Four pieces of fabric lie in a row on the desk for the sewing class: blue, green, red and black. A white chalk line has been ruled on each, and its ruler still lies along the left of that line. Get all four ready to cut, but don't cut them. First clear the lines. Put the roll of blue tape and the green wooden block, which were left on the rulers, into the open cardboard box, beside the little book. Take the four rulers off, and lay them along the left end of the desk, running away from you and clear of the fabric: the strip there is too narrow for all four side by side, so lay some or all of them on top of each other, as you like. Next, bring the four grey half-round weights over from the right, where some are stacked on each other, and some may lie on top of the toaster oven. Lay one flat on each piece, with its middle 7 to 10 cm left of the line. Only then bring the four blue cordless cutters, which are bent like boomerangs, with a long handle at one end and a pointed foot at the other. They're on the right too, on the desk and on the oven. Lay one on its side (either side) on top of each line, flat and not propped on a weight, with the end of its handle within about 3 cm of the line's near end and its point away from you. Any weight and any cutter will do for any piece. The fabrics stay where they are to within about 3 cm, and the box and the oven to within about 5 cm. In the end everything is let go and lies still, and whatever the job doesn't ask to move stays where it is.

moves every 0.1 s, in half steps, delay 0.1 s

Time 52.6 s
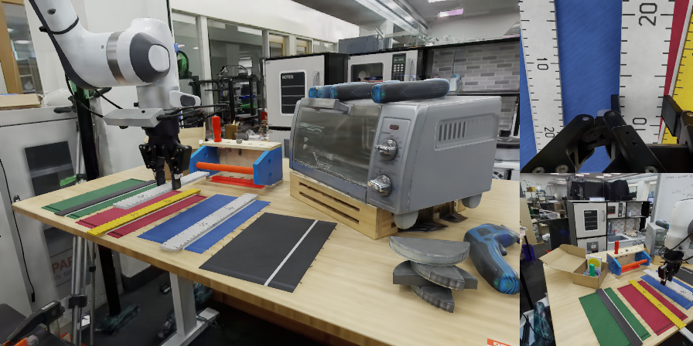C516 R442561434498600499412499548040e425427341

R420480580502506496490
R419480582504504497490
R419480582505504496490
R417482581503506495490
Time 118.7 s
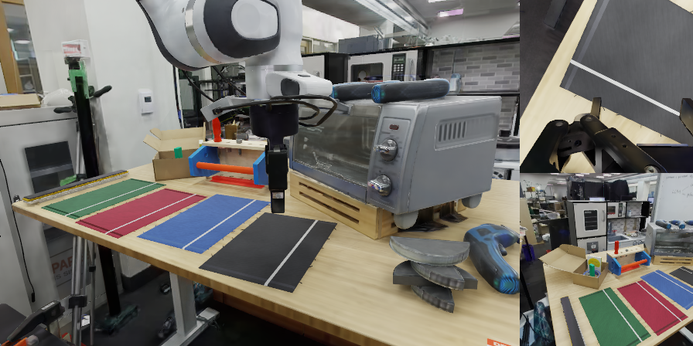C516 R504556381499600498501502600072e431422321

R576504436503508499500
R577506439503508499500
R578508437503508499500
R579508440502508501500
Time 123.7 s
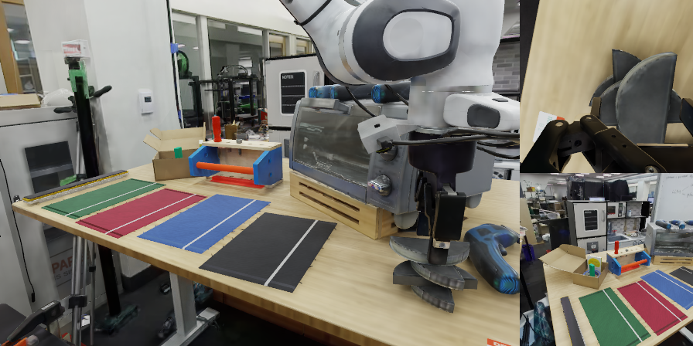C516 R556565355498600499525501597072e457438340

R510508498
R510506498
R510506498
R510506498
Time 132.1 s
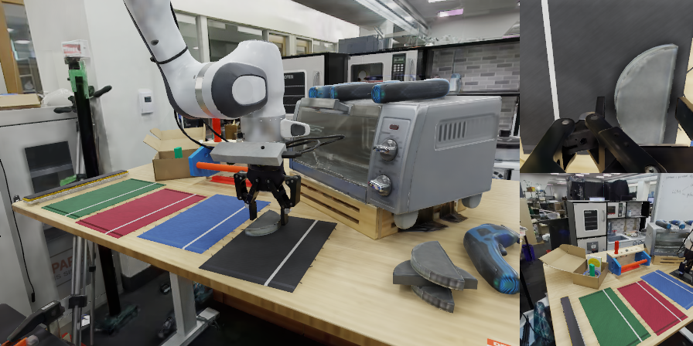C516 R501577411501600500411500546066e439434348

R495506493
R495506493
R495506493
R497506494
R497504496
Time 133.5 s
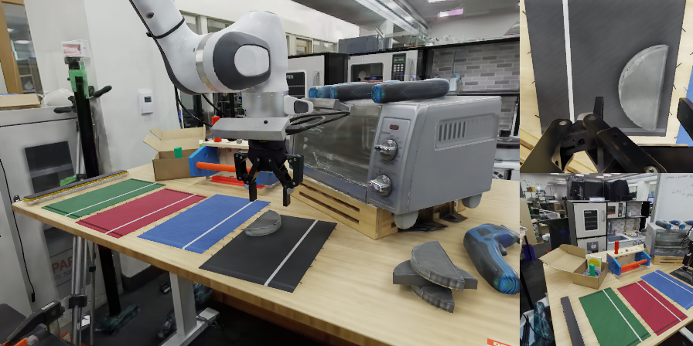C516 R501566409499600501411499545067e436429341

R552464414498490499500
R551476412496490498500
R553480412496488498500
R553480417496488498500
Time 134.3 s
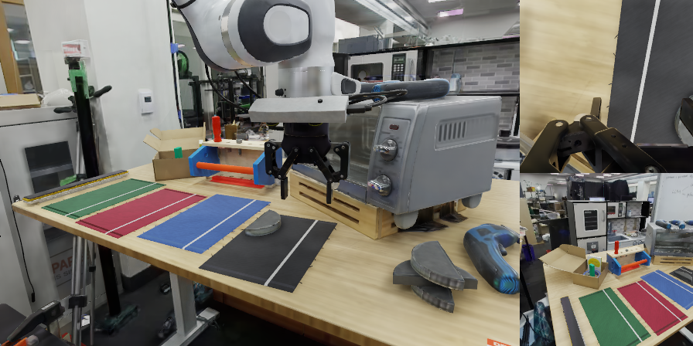C516 R518557384499600501407499536072e437425329

R561480426498488499500
R566480431496488498500
R573482434496488498500
R583486442498488499500
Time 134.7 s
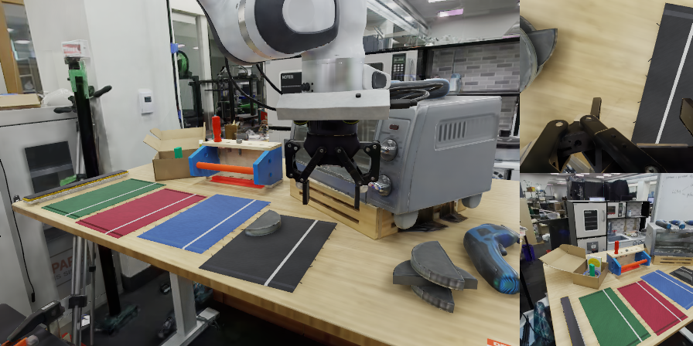C516 R527555373499600501405499530072e438425327

R590492448498488499500
R597506454498490499500
R601518458496490500500
R577520475496494500500
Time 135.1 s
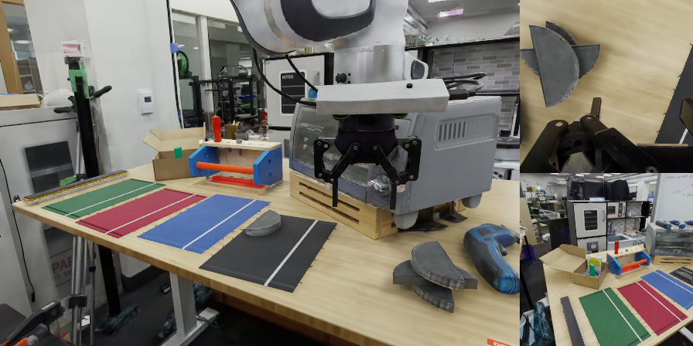C516 R537552364500600502403500525072e441426326

R574526480496494500500
R569526484497494501500
R570524483
R557518487
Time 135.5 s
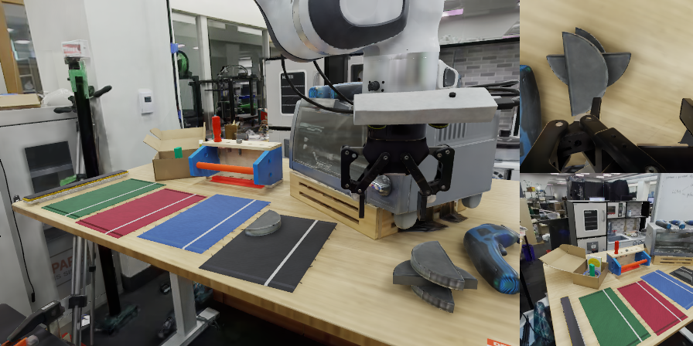C516 R545555360500600501402500522072e447429330

R553516489
R547514493498498499500
R544512494
R541512495
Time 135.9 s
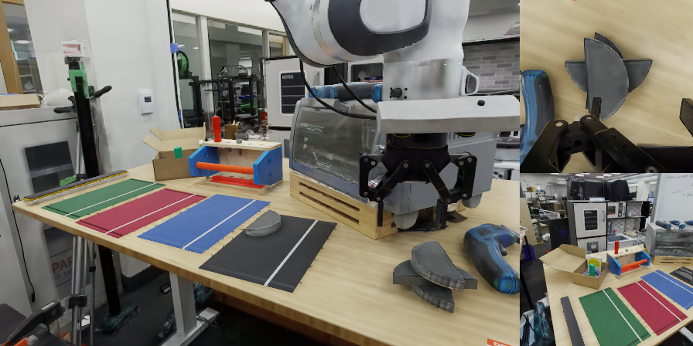C516 R550557357500600501402500521072e451431332

R540512496497498501500
R538512497
R538512497
R538512497500498500500
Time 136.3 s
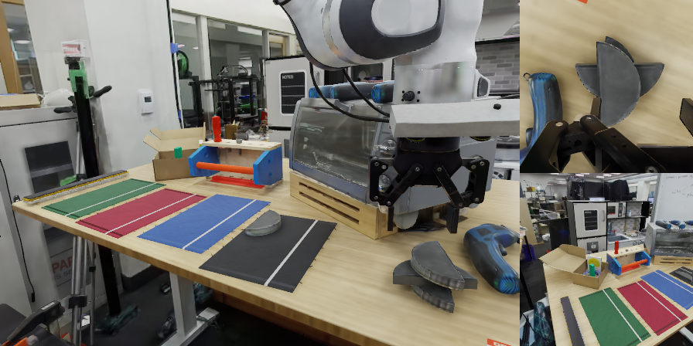C516 R553559356500600500402500520072e453433333

R532510499
R526506502
R521504507
R519504508
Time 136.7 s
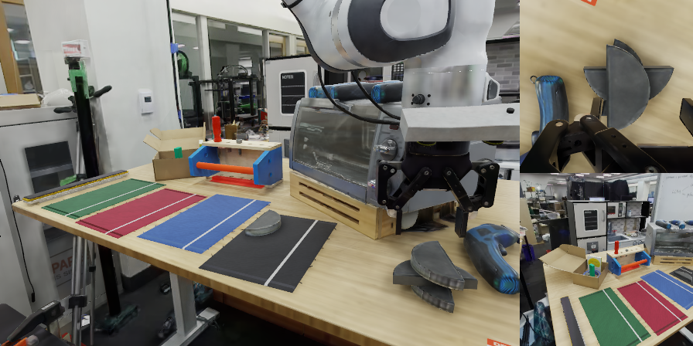C516 R555559354500600500402500520072e454434333

R519504508
R517504507
R516504504
R512504504
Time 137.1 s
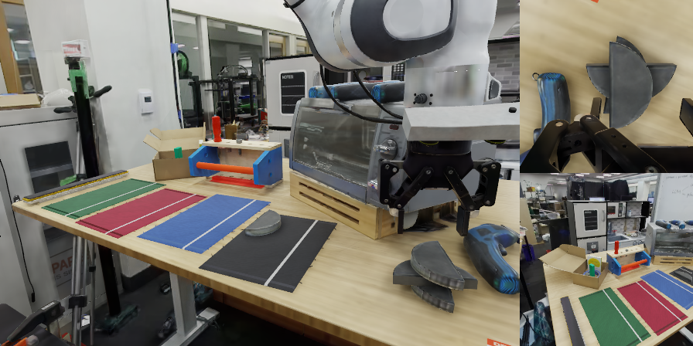C516 R556559355500600501402500520072e455435334

R506504501
hold
hold
hold
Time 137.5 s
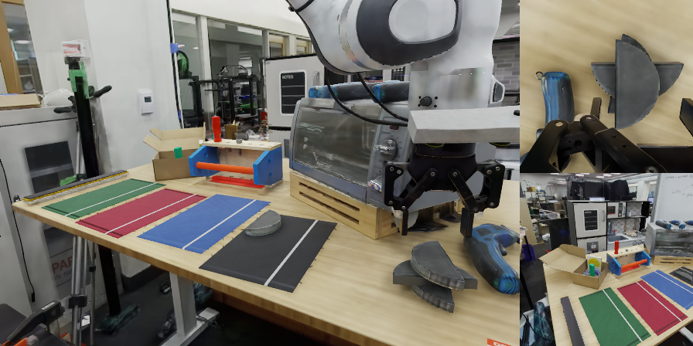C516 R557560356500600500402500520072e456436335

R497496501
R497496501
R497496501
R497496501
R497498501
R497498501
R497498501
R496514498
R496526495
R495538493500498500500
R496542491
R499544493
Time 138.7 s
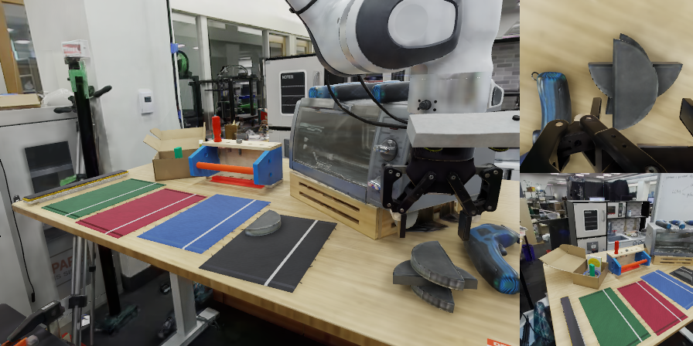C516 R557562356499600501402498519072e457436335

R503540495
R506536497
R507534495498500495500
R507530495498500495500
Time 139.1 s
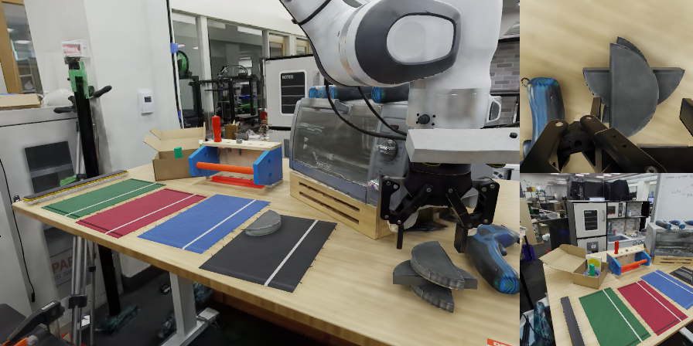C516 R556566355497600500402497519072e458437336

R507528495499500493500
R509526496499500493500
R507522495
R507518495
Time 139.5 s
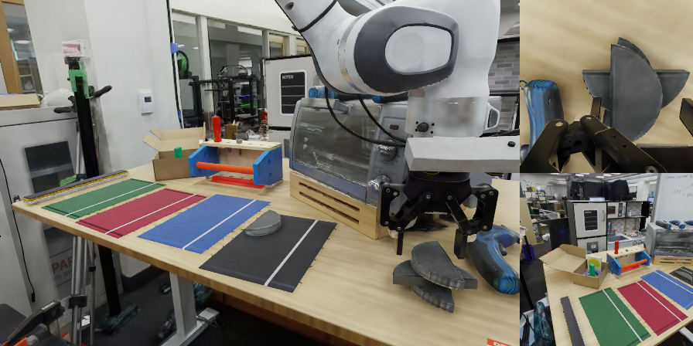C516 R556568355498600500402498519072e459438337

R507516495
R506514497
R506514497
R506514497
R503512495
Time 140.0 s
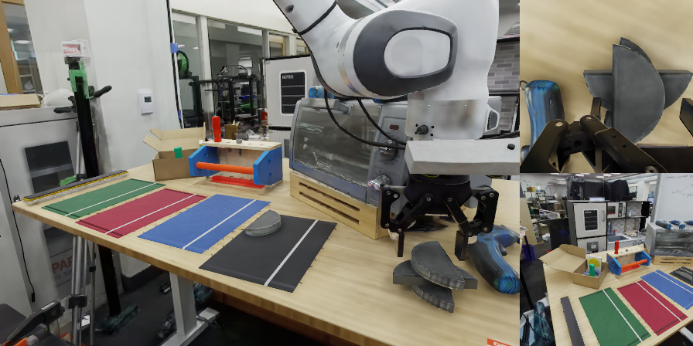C516 R556569355499600500402499519072e459439337

R502510496
R501504498
hold
hold
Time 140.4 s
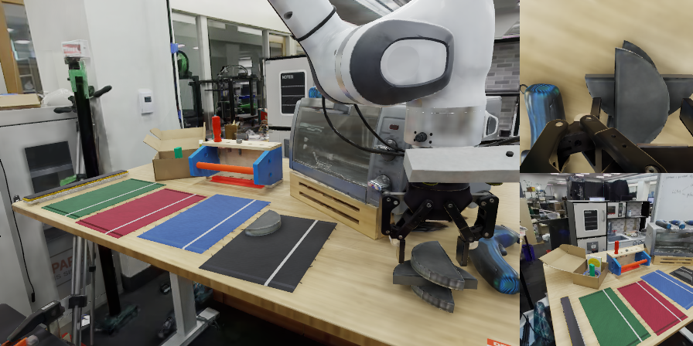C516 R557571355500600500402500519072e460439337

hold
R500498500502500501460
R500498500502500501460
R500498500500500500460
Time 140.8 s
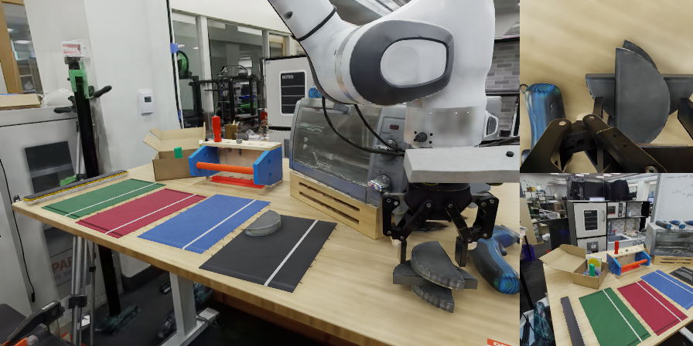C516 R557571355500600500402500519063e460439337

R500498500500500500460
R499498502500500500460
R499498502500500500460
R499498502500500500460
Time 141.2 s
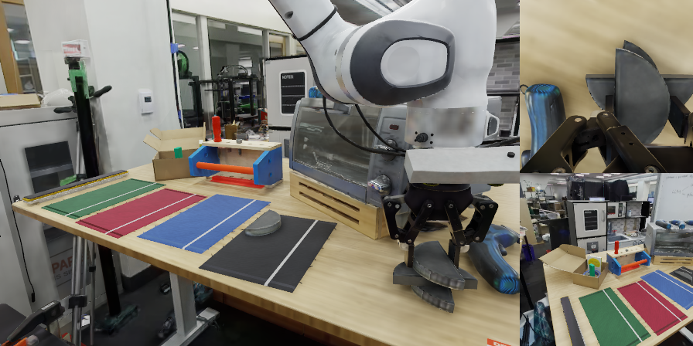C516 R557571355500600500402500519050e460439337

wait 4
R499480502
R499464502
R491438504
R482412504
R457406509499504502490
R435408511498508504490
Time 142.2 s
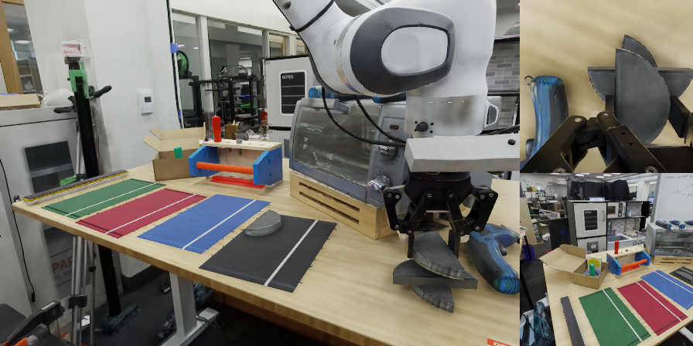C516 R557566356501600501402501518050e458437336

R412432513496510503490
R398452514496510503490
R391470515496510503490
R393480519497510501490
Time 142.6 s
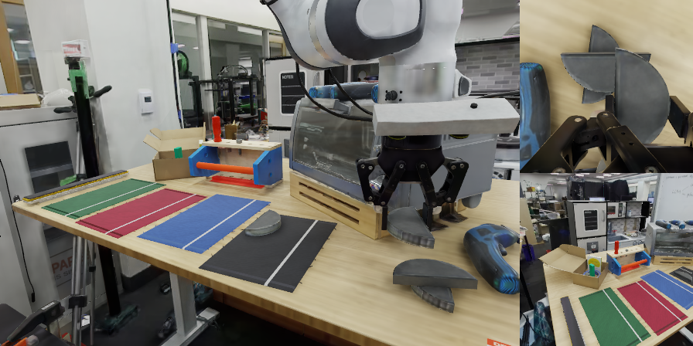C516 R549558360500600501402500520050e450431332

R402482523498510499490
R410484530497510496490
R417484538498512495490
R422484545500512496490
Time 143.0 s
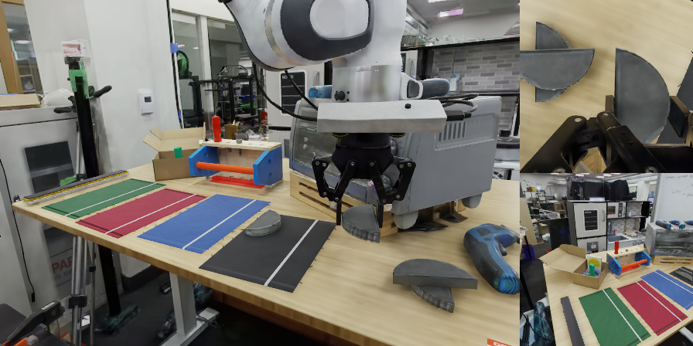C516 R532558365498600500403498523050e442427328

R427484552500512496490
R432486557500512496490
R437486560500512496490
R438488562500512496490
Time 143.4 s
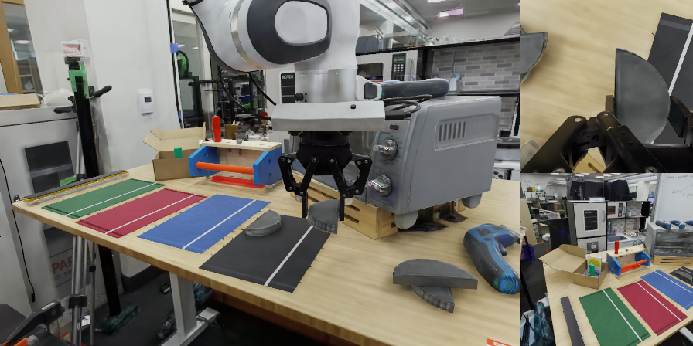C516 R521558374498600500404498526050e438425327

R441488561499512497490
R442488562497512496490
R444488563498512495490
R444488563498512495490
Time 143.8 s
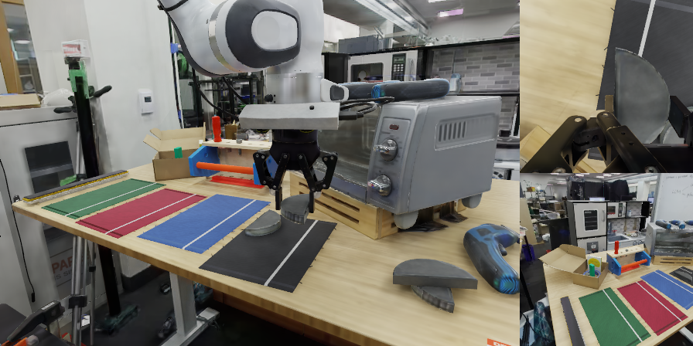C516 R512559384498600500404498529050e435425328

R446490564500512496490
R446490564500512496490
R448490565500512496490
R448492565500512496490
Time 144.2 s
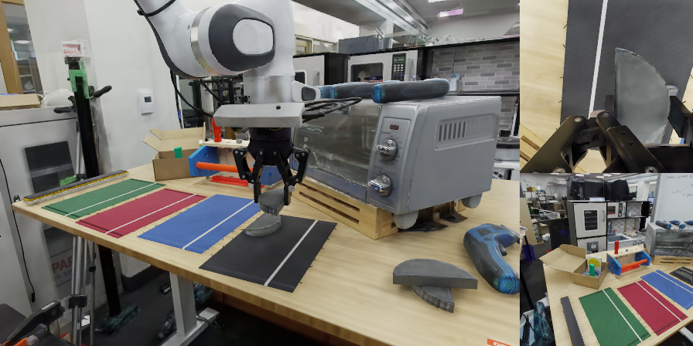C516 R501559396498600499406498533050e433425330

R450494566499512497490
R452494570499512497490
R455496573499512497490
R457496577500514496490
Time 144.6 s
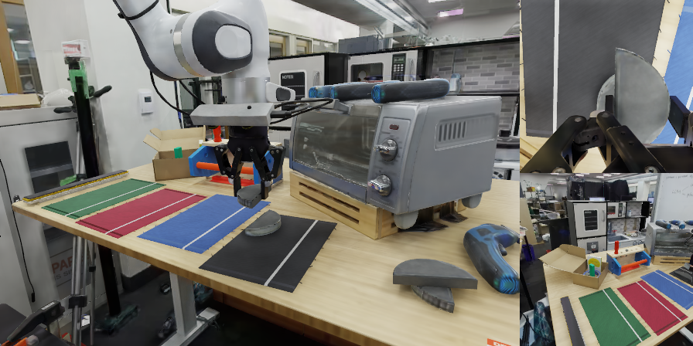C516 R491559405498600500407498536050e431425332

R460500581498514495490
R459502582497514496490
R461502583497512496490
R461502583497512496490
